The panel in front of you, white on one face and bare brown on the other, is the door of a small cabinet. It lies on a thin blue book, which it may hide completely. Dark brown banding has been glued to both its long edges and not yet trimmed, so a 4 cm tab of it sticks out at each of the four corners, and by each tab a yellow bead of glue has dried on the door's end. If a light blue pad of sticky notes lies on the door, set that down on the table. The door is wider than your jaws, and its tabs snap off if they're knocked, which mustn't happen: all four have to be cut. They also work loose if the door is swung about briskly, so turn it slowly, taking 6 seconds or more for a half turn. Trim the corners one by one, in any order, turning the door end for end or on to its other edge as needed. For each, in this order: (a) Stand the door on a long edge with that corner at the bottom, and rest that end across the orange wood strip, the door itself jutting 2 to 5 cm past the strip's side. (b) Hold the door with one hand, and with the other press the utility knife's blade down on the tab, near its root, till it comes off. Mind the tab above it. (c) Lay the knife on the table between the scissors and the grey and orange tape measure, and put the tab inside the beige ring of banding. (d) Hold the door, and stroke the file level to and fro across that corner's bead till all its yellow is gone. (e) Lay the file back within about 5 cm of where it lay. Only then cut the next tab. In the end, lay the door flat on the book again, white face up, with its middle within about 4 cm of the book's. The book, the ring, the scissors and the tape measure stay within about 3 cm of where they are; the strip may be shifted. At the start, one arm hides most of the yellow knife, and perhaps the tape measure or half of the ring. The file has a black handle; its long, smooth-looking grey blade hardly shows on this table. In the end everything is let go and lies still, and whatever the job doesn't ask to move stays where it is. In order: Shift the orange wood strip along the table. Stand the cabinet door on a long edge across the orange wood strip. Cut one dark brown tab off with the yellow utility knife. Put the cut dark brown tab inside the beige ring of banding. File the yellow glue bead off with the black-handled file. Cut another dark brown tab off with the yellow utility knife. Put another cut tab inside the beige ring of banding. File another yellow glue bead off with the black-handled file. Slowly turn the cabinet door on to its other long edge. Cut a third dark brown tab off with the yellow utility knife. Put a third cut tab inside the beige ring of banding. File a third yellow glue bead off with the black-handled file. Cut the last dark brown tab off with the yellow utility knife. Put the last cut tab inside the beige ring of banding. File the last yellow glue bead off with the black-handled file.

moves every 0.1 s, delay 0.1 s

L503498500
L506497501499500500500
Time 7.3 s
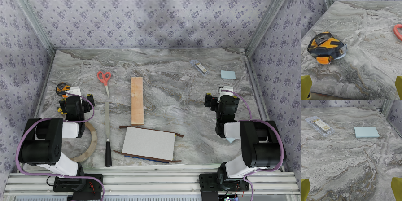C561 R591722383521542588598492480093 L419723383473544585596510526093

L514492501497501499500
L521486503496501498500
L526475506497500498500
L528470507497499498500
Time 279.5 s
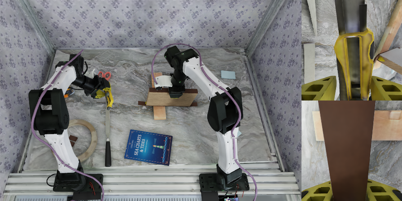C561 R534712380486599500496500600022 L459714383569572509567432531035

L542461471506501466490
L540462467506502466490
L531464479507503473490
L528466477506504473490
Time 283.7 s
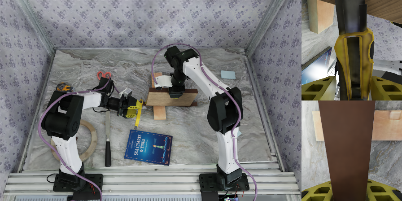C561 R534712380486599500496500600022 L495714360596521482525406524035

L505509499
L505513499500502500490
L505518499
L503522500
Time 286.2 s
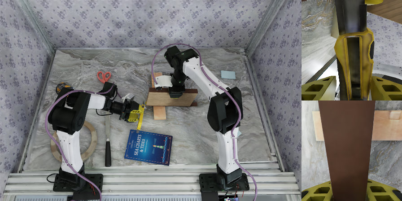C561 R534712380486599500496500600022 L497724359595525481530409530035

hold
hold
hold
hold
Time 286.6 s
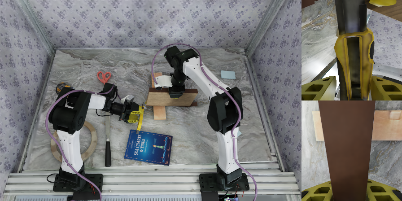C561 R534712380486599500496500600022 L497726359595526481531410531035

hold
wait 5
L497496502
L495493504501498499490
L488487511501496499490
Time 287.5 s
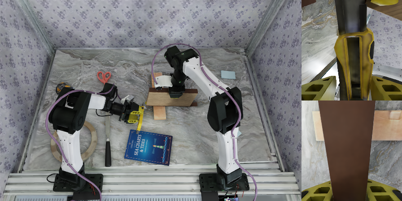C561 R534712380486599500496500600022 L496726358594526480532411533035

L482480518503493499490
L475475527505491502490
L472470536508490505490
L474472544511491511490
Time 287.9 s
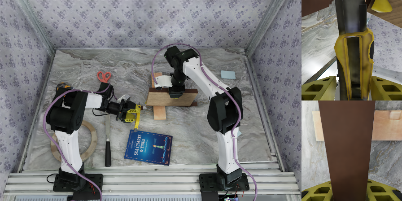C561 R534712380486599500496500600022 L491723363595527486531413538035

L475478547514493516490
L473486546514494521490
L470491543513495524490
L474496530509496519490
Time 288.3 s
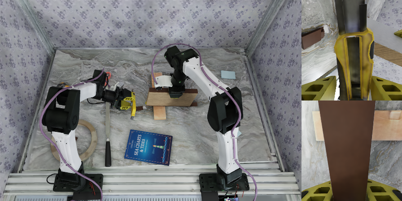C561 R534712380486599500496500600022 L487718375591540495540414531035

L470501528508497520490
L466506528507497523490
L471505525506498519490
L466507527507498521490
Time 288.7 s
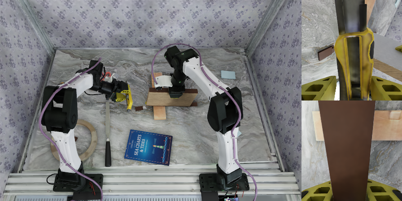C561 R534712380486599500496500600022 L480716385582558503555421526035

L461510526505499523490
L466509523504499520490
L460508524505500521490
L455509521504500524490
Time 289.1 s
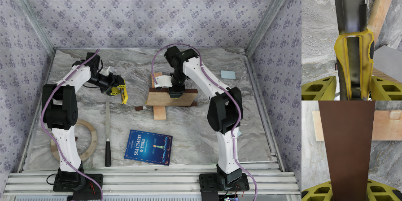C561 R534712380486599500496500600022 L473717392571570506567430524035

L462508518504501520490
L456508518503501522490
L452509517502502524490
L458509515502502521490
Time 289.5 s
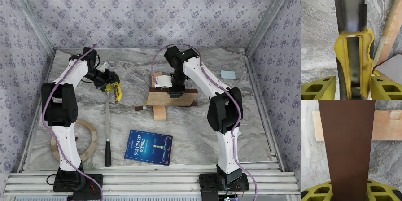C561 R534712380486599500496500600022 L465718396559580508577441522035

L452509513502502523490
L448510510501503525490
L454508511501503521490
L449509510500504523490
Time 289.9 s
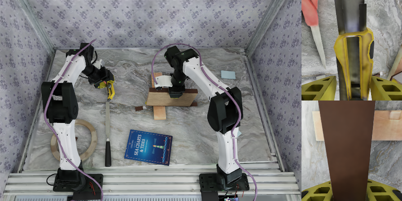C561 R534712380486599500496500600022 L456719400544589509587455519035

L444509507498505525490
L451508506498504522490
L447509503498504523490
L443509501497505525490
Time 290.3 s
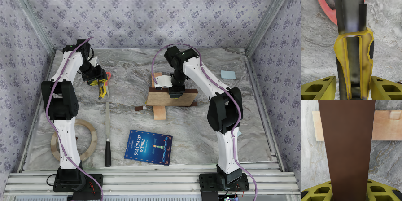C561 R534712380486599500496500600022 L445721403529596507594470517035

L450508501497505522490
L451512502497505521490
L453516500496504520490
L460523500496504517490
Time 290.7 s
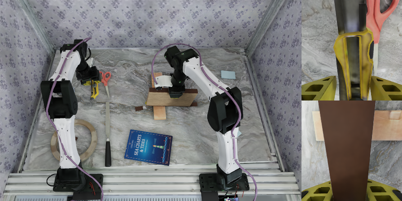C561 R534712380486599500496500600022 L436724404514599505598485514035

L467526501496503514490
L474522502498502511490
L478521503499502508490
L480520503500502507490
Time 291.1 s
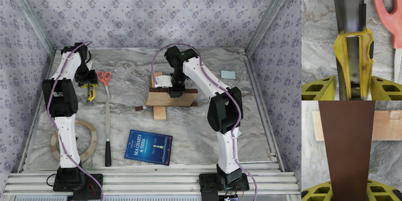C561 R534712380486599500496500600022 L431730403507600500599493512035

L481521504500501507490
L481521503499501507490
L481519504499501507490
L481518503499501507490
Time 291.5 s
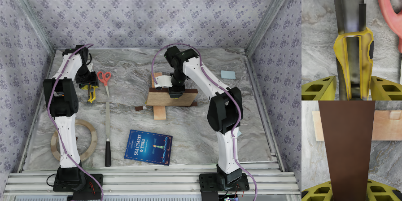C561 R534712380486599500496500600022 L431733403507600500599493512035

L481517503500501506490
L481515503500501506490
L482514502500501506490
L482511502500501506490
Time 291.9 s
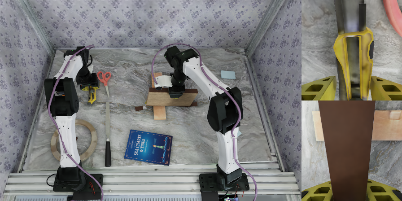C561 R534712380486599500496500600022 L431736403506600499599494511035

L482510502500500506490
L482509502500500506490
L482509502500500506490
L482509501499500506490
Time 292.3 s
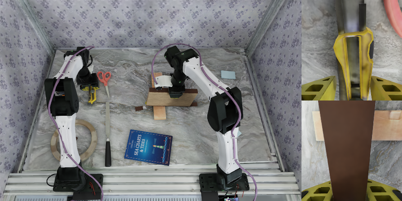C561 R534712380486599500496500600022 L431737404506600500599494511035

L484508500499501506490
L488505500499501504490
L494500501
L498498501
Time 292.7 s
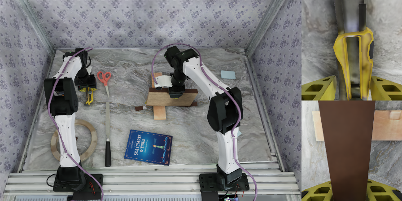C561 R534712380486599500496500600022 L426739403501600498599499511035

L500498502
L501498502
L501498502
L501498502
L501498502
L501498502
L501498501
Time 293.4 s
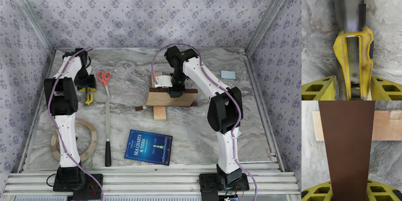C561 R534712380486599500496500600022 L426739404501600499599499511035

hold
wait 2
L501499500500500500517
L501499500500500500517
L501499500500500500516
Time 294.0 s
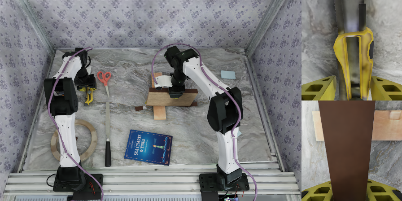C561 R534712380486599500496500600022 L426739404501600499599499511043

hold
L501500498
L501500498
L501495498
L501490498
L501476498501499500500
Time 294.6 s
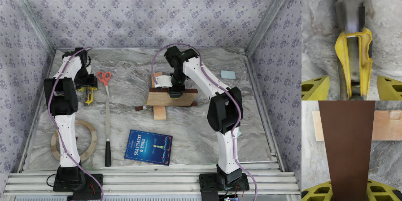C561 R534712380486599500496500600022 L426739404501600499599499511051

L502463498
L506457495502495499500
L510453493502492498500
L518461486499485496500
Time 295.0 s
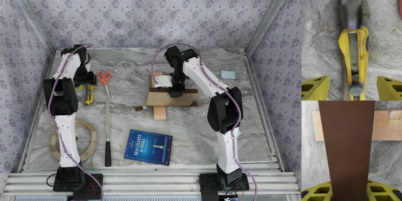C561 R534712380486599500496500600022 L426733404501600499599499512051

L525466484498479494500
L533473482497476493500
L538478480496474491500
L540482477495472490500
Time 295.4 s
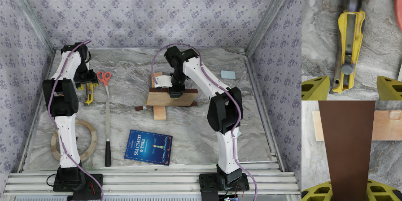C561 R534712380486599500496500600022 L431728401503600496596498529051

L539485475494471489500
L538486476494470489500
L538485478495470489500
L539484480495470489500
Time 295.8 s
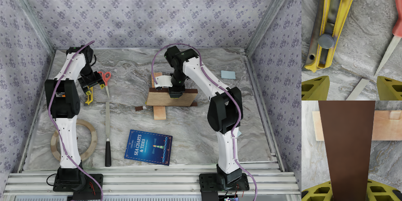C561 R534712380486599500496500600022 L440728395512599490585495552051

L540484483497470489500
L540485485497470489500
L540486486497470489500
L540486487497469489500
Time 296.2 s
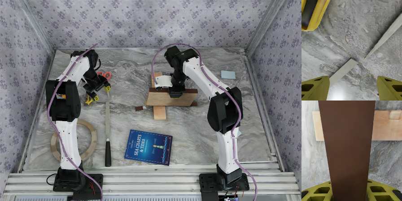C561 R534712380486599500496500600022 L449727388521597487568495573051

L540486487497469489500
L540485487497470489500
L540485488498470489500
L539486488497470489500
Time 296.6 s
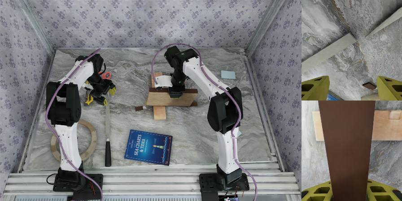C561 R534712380486599500496500600022 L460727382531594488543497590051

L539486487497470488500
L539488489497471488500
L540489490498472488500
L540492495499477490500
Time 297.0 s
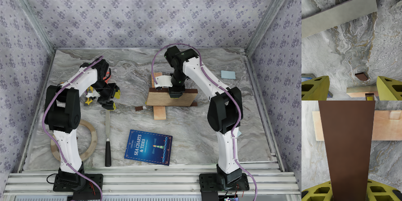C561 R534712380486599500496500600022 L469727377539592492518501598051

L537494499500483491500
L531494502501487492500
L525495502501491493500
L521496500501494494500
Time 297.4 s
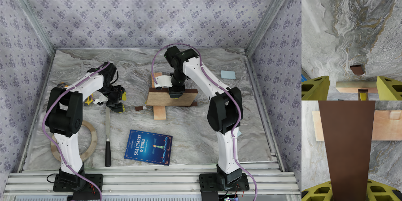C561 R534712380486599500496500600022 L477729377542591497505502600051

L520497500502496495500
L518499498501498495500
L517500497500498496500
L513499497500499496500
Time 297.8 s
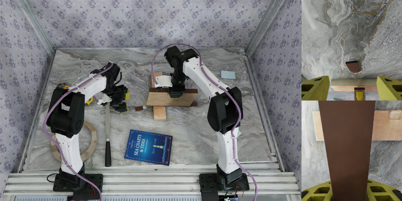C561 R534712380486599500496500600022 L480729378543590499503500600051

L513501496499499496500
L513503496499499496500
L513504496499499497500
L512504495499499497500
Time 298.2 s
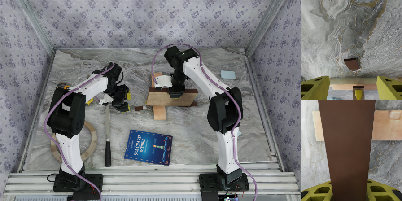C561 R534712380486599500496500600022 L482729378544590500502499600051

L509504495498499497500
L507504495498499497500
L506504494498499497500
L506504494498499497500
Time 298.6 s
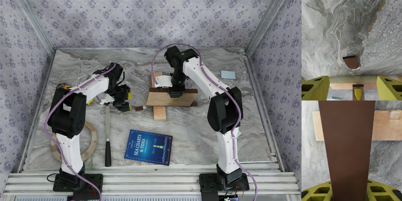C561 R534712380486599500496500600022 L483729378544590501502498600051

L506503494498500497500
L506501497
L504499499
hold
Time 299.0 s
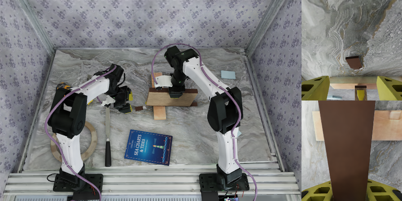C561 R534712380486599500496500600022 L485729377546589500502500600051

hold
hold
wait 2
L500503499500500501493
L502505499500500501493
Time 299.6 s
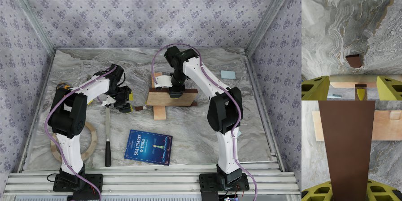C561 R534712380486599500496500600022 L485729377547588499502500600050

L506509500
L509513501
L511517502
L510517502
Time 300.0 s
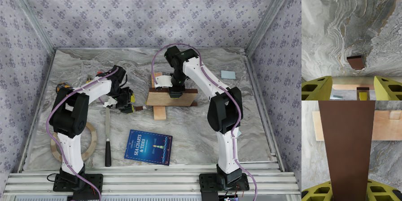C561 R534712380486599500496500600022 L488733376547588498503501600045

L508514504
L506512505
L505510505
L504510504
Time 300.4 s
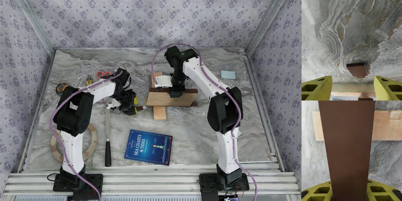C561 R534712380486599500496500600022 L490736376547588498503501600045

L504510503
L502508503
L501508503
L501507503
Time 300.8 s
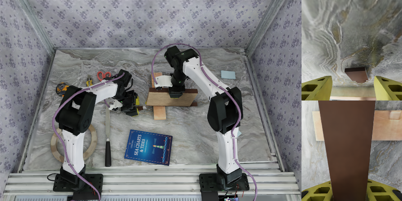C561 R534712380486599500496500600022 L492738376548588498503501600045

L500507503
L499505502
L498504502
L497504502
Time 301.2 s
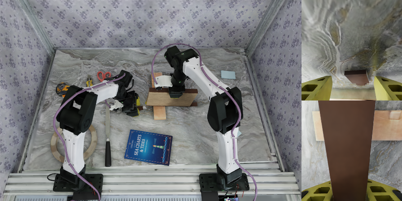C561 R534712380486599500496500600022 L493739376548588498502501600045

L497504502
L497503502
L497503502
L497503502
L497503502
L498502501
L498502501
L498502501
L498502501
L498502501
L498502501
L498502501
L498502501
L498502501
L498502501
L498502501500499501460
L498502501500499501460
L499502499499500501476
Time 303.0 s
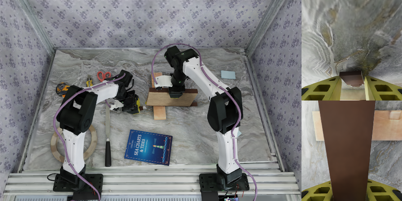C561 R534712380486599500496500600022 L493739377547588500502499600023

L498502498499500501478
L498502498499500501478
L498502498499500501478
L496499498
L494496498
L489488498
L484480497
L480472496
L475464496
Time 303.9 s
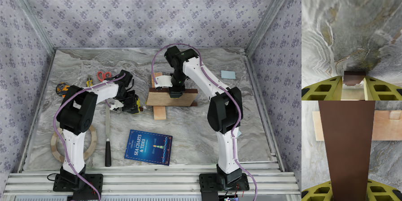C561 R534712380486599500496500600022 L492739377547588499502500600022

L478461498
L486459501502502497490
L496461503505503495490
L501463505506503494490
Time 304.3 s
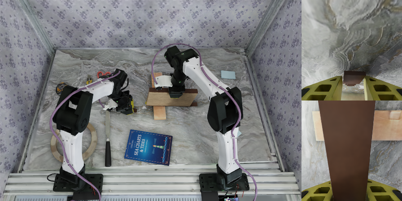C561 R534712380486599500496500600022 L485737375542591495499505600022

L502466506506503494490
L503467506506502494490
L503468507506502494490
L503468507506502494490
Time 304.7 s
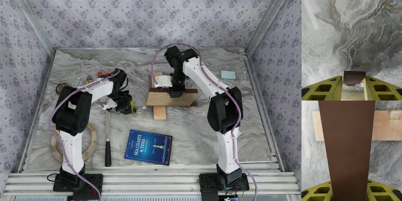C561 R534712380486599500496500600022 L485736374541591495500506600022

L503470507506502494490
L504478505504501495490
L504489500501501496490
L504498498499501497490
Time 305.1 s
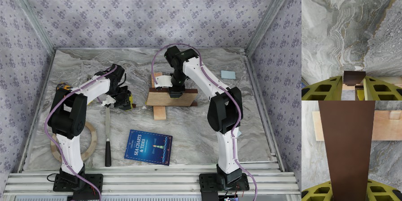C561 R534712380486599500496500600022 L485729377544590500501499600022

L503501497
L502502499
L501502499
L500502500
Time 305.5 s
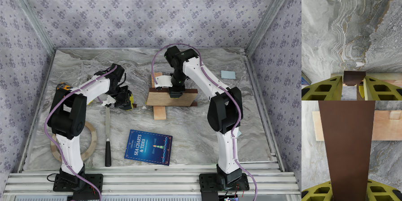C561 R534712380486599500496500600022 L486728376546589499502500600022

L500502500
L500502500
L500502500
L500502500
L500502500
L500502500
L500502500
L495500496500501501490
L490498493
L478494484500503504490
L468489477500505506490
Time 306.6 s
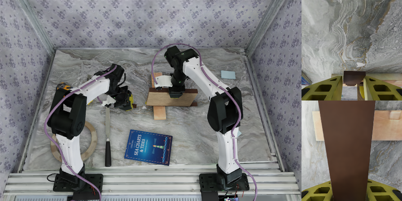C561 R534712380486599500496500600022 L485728375546589499502500600021

L469486477501505506490
L467485476502506507490
L463488472501507509490
L458489468500507511490
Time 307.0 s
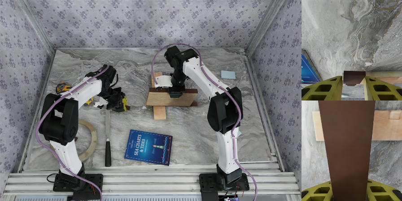C561 R534712380486599500496500600022 L477723370545590499506498600021

L467493475500506509490
L467495474499507510490
L464496471499507510490
L458496467499508511490
